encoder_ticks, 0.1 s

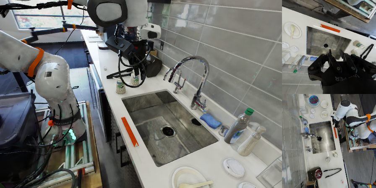R joints 1 -49 -17 -152 -6 115 -29, 339 -88 522, 18 10 -98, -31 95 4, 40. Camera 123 -592 803, 34 75 -57, 93 -37 6
2057,1495,1849,317,1982,3357,1724,40

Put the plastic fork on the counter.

2127,1580,1856,376,1996,3380,1672,40
